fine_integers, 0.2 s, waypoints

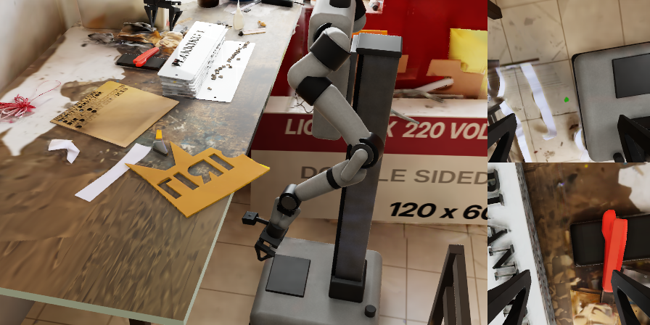R 644 -201 150, 5 36 -93, 99 -17 -1, 71. L 172 261 -372, 29 -5 -95, -18 -98 -1, 90. Base. Camera -71 1645 1037, 18 -78 -60, -97 -22 0
64364,-20087,15049,-21932,-18435,-4069,7080,17246,26086,-37224,30746,-2753,4682,8971,0,0,0

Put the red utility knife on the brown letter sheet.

64360,-20088,15040,-21928,-18437,-4067,7214,17253,26084,-37227,30755,-2745,4696,8951,978,4,0
